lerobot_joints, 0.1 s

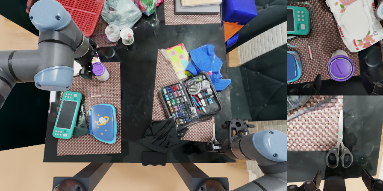R joints -67 -63 -151 -67 95 26, 209 -340 53, -21 1 -98, -7 -100 1, 80. L joints -89 -104 -102 -64 90 -84, 557 190 143, 0 -1 -100, 100 -9 0, 80. Camera 330 -17 755, 17 0 -99, 0 -100 0
{"right_j1.pos": -67.0, "right_j2.pos": -63.1, "right_j3.pos": -150.9, "right_j4.pos": -66.9, "right_j5.pos": 95.4, "right_j6.pos": 26.2, "right_grip.pos": 91, "left_j1.pos": -88.6, "left_j2.pos": -104.1, "left_j3.pos": -102.3, "left_j4.pos": -63.7, "left_j5.pos": 89.7, "left_j6.pos": -83.8, "left_grip.pos": 91}

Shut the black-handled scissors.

{"right_j1.pos": -67.0, "right_j2.pos": -62.8, "right_j3.pos": -150.5, "right_j4.pos": -67.4, "right_j5.pos": 95.4, "right_j6.pos": 26.2, "right_grip.pos": 91, "left_j1.pos": -88.6, "left_j2.pos": -104.1, "left_j3.pos": -102.3, "left_j4.pos": -63.7, "left_j5.pos": 89.7, "left_j6.pos": -83.8, "left_grip.pos": 91}
